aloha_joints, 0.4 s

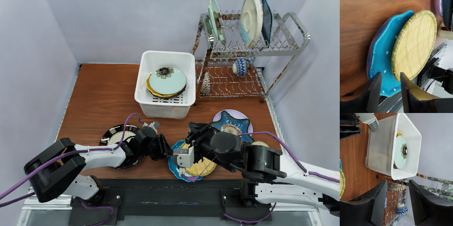R joints 74 52 54 -28 23 -62, 175 -54 295, 60 68 -41, 48 10 87, 35. L joints -49 83 26 16 12 -65, 174 4 58, 33 -69 -64, 3 -67 74, 30. Camera -114 27 875, 52 -2 -85, 0 -100 2
[-0.848, 1.449, 0.458, 0.284, 0.207, -1.127, 0.34, 1.287, 0.908, 0.946, -0.491, 0.398, -1.087, 0.40]

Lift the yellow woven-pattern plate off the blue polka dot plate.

[-0.851, 1.466, 0.487, 0.273, 0.206, -1.102, 0.34, 1.287, 0.897, 0.947, -0.492, 0.397, -1.089, 0.41]
